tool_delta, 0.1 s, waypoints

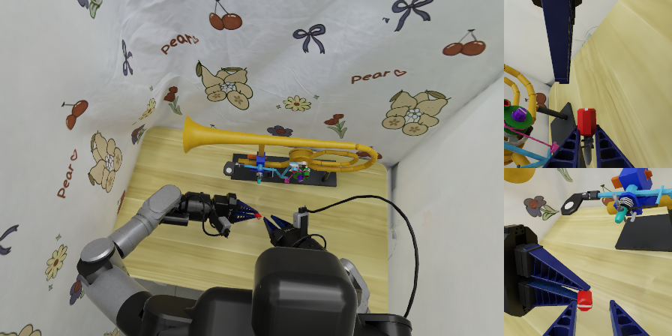R 71 1090 320, -57 35 74, 79 49 38, 29. L 25 1119 341, 95 30 -6, -28 75 -60, 14. Camera 1292, 1 91 41, 100 -1 0

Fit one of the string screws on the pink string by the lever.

R500500500500500500501 L498483502506501506486
